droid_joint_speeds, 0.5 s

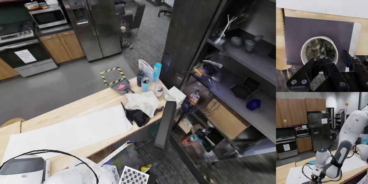R joints -62 -9 116 -151 13 165 -123, 304 368 109, 16 11 -98, -24 -96 -15, 30. Camera -149 -203 1116, 45 -35 -82, -62 -78 0

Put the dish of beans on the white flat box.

[0.03, -0.01, -0.02, 0.00, 0.04, 0.00, -0.02, 0.63]
